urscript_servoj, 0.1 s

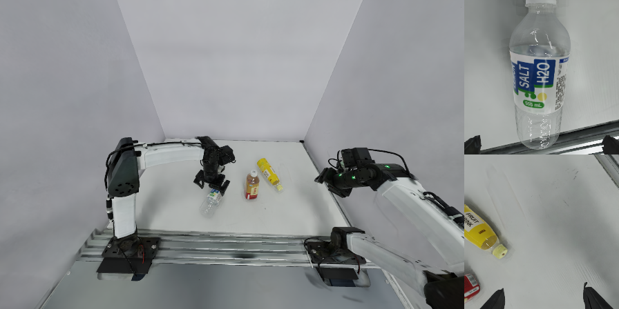R joints 2 48 48 -59 -2 38, 212 -386 179, 50 5 -86, -49 -81 -33, 63. L joints -55 111 95 -75 0 -34, 209 102 124, -1 2 -100, -36 -93 -2, 102. Camera -174 13 676, 75 0 -66, 2 -100 1
servoj([0.0352, 0.8361, 0.8339, -1.0348, -0.0328, 0.6560]) # right
rq_move(98) # right
servoj([-0.9612, 1.9450, 1.6595, -1.3123, 0.0065, -0.6010]) # left
rq_move(0) # left

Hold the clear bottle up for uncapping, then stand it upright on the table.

rq_move(125) # right
servoj([-0.9655, 1.9289, 1.4727, -1.1346, 0.0109, -0.5972]) # left
